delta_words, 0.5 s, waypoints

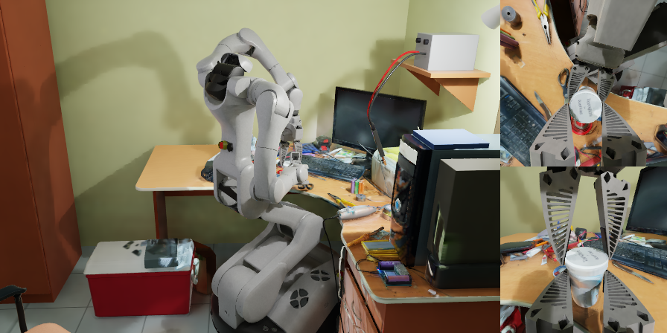R 196 792 2073, -4 35 94, 100 0 4, 77. L 195 738 2072, -1 100 1, -96 -1 -29, 77. Base. Camera 848, 0 34 94, 100 0 0

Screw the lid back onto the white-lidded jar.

R left 1 down 1 tipaway 0 close 39 L up 1 cw 11 close 41
